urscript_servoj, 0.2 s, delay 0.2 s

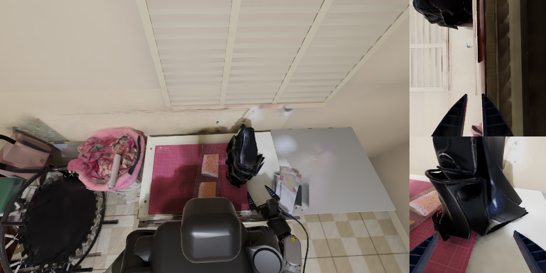R joints 57 -18 -24 -135 62 -36 1, 248 -317 119, 93 26 -26, 28 -96 3, 102. L joints 27 43 -69 -100 -138 66 45, 129 88 15, 91 -43 0, 0 0 -100, 20. Camera 40 -7 1115, 49 -3 -87, -4 -100 1
servoj([0.9904, -0.3205, -0.4211, -2.3582, 1.0772, -0.6228, 0.0247]) # right
rq_move(0) # right
servoj([0.4765, 0.7523, -1.1967, -1.7401, -2.4032, 1.1437, 0.7928]) # left
rq_move(205) # left

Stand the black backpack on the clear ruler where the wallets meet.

servoj([0.5050, 0.9136, -1.1756, -1.7873, -2.3986, 1.2247, 0.7132]) # left
